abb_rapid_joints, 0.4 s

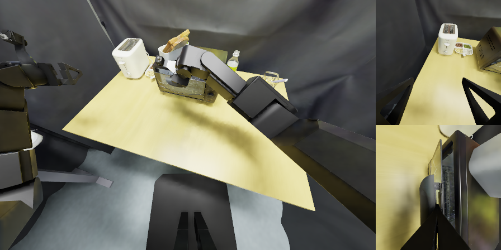R joints -54 6 53 -81 -21 23 76, 655 62 179, 57 26 -78, 82 -29 50, 0. L joints 15 -46 16 94 48 -9 -59, 598 493 247, 87 -2 -50, -2 -100 0, 99. Torso joints 80. Base. Camera 218 22 500, 50 0 -87, 0 -100 0
T_ROB_R: MoveAbsJ [-54.1,5.7,52.9,-81.3,-21.4,23.0,75.5], vmax, fine, tool0;
T_ROB_R: g_MoveTo 0.0;
T_ROB_L: MoveAbsJ [14.5,-45.8,16.3,94.1,48.1,-9.2,-59.3], vmax, fine, tool0;
T_ROB_L: g_MoveTo 99.3;
Set_torso [80.0];
Set_base [0.0,0.0,0.0];

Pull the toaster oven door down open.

T_ROB_R: MoveAbsJ [-48.5,6.9,61.7,-91.2,-6.8,14.7,74.5], vmax, fine, tool0;
T_ROB_L: g_MoveTo 100.0;
Set_base [-0.1,0.0,0.0];
